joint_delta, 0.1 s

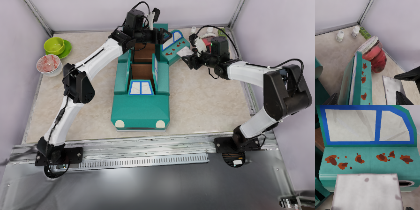R joints 17 92 49 14 -19 -11, 420 -219 156, 70 54 -47, 62 -78 2, 69. L joints -40 151 147 -20 23 -23, 500 -107 210, 39 -84 -38, -68 -54 50, 70. Camera -150 -26 829, 42 -3 -91, -7 -100 0

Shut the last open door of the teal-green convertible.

R499500500500499499488 L504517501486510513499
